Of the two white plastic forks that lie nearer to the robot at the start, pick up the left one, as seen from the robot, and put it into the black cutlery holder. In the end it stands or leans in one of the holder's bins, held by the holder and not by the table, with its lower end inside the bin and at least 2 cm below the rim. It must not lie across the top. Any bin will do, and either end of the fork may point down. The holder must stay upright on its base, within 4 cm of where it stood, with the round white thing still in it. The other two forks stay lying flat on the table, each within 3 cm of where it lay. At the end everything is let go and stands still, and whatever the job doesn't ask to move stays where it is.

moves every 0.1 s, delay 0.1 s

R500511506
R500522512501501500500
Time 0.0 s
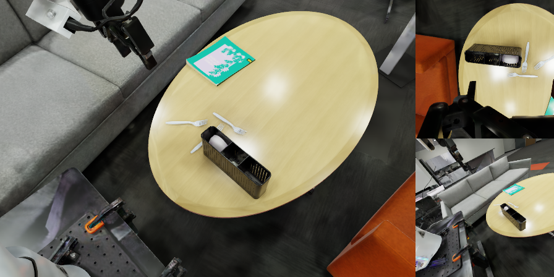C556 R467609371531595492433528569088e406514267

R500534520502504499500
R502541525503506498500
R503544527503507498500
R503545529504509498494
R502544531505510498494
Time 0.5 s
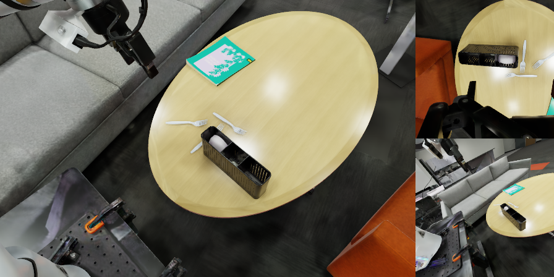C556 R466621376531595493437527573087e412513274

R502543533505511498495
R501530527504508499500
R501530530504508499492
R502531532505509499492
R502536535506510498494
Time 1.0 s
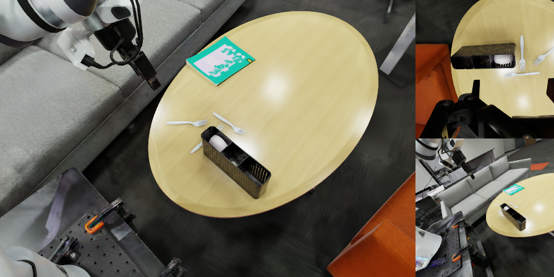C556 R466635384533594493446525580076e422513286

R501530530505508500500
R500532531505508500492
R501534533505509500492
R500537536506510499494
R498531530505508500500
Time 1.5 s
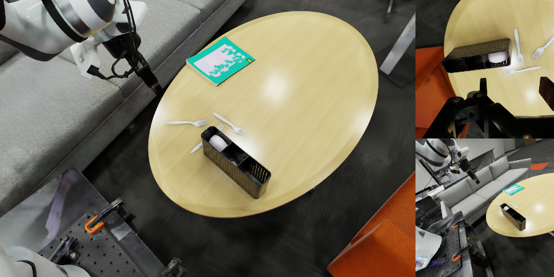C556 R466647391535593494455522587065e434516298

R498533531505508500492
R500535533505509499492
R501539535506510498493
R501532529504508499500
R501534530504508499492
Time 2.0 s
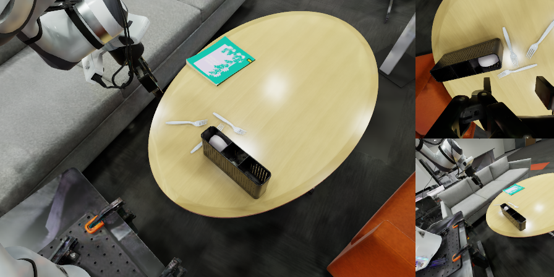C556 R465659400536593496465517592057e444523309

R502536531505509498492
R503539534505510497492
R502532528504508498500
R503534529504508498495
R505536530504509497495
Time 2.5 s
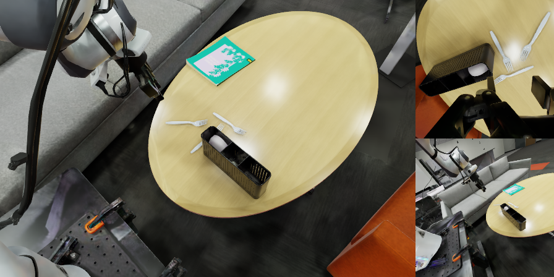C556 R464671407536593497475513596048e449532320

R505540533505510496500
R504532527504508497500
R504535528504509497500
R506536529505509496500
R507540531505510495500
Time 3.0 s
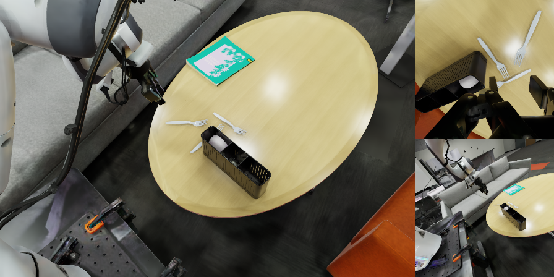C556 R464684414537593497485509598044e451543330

R506533526504508496500
R506536526504508496500
R508538527504509496500
R509542529505510496500
R508533524504508496500
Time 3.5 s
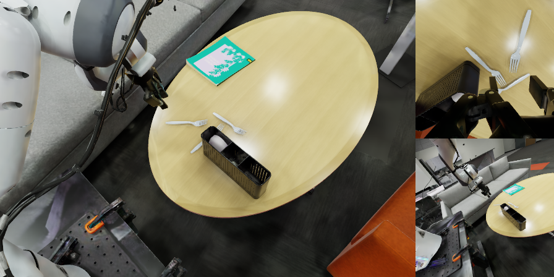C556 R465697421538592497496505600044e451554338

R509536523504506496500
R510536522503505496500
R511535522503504496500
R510533521503503497500
R508524518503502497500
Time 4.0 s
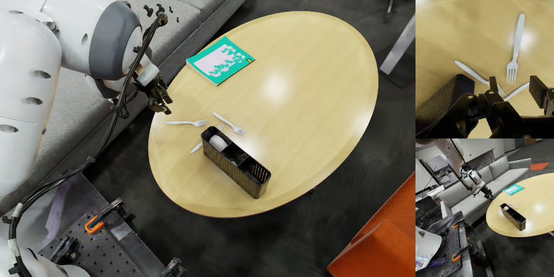C556 R466709425540592496504502600044e451566344

R508520516502501497500
R508516514502500498500
R508514513502500498500
R508513511502500498500
R508512511502499498500
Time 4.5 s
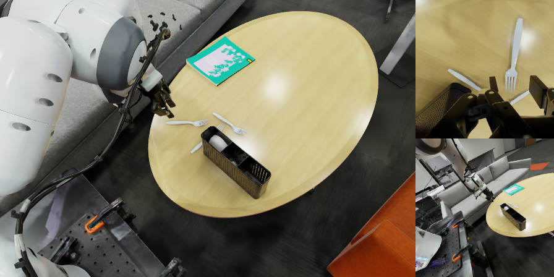C556 R468716427540591496506502600044e451573347

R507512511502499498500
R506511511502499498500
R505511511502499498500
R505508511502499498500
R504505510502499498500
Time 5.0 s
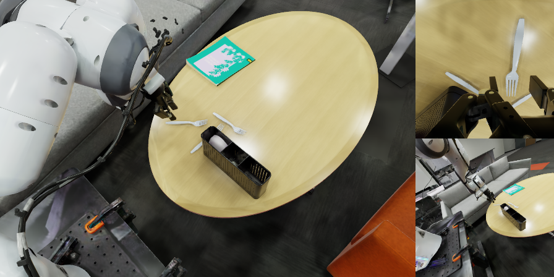C556 R469720428541591496506502600044e451576348

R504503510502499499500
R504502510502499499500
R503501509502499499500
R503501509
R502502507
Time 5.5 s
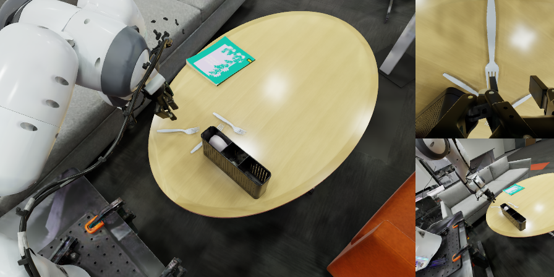C556 R470721429541591496506501600044e451578348

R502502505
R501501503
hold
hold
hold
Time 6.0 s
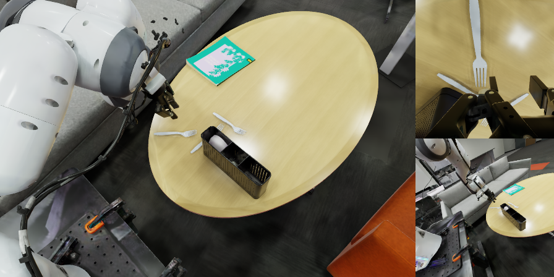C556 R470721430542591498505500600044e450579349

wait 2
R494506490500499500500
R488513481
R484524472500498500491
R482532466500499500491
R487525472500500500493
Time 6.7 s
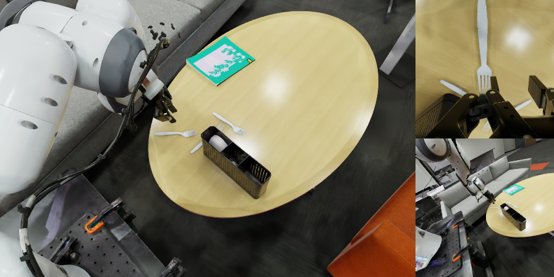C556 R468726427542591499503500600038e449580349

R492522478500500500495
R497519485500499500495
R500516490
R501515492
R501511495
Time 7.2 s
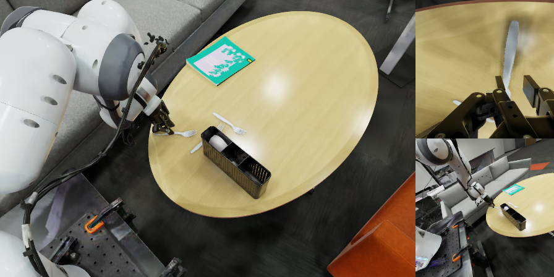C556 R466735420542591499501501600030e448583350

R501508498
R501505501
R500504501
R500502501
R499502501
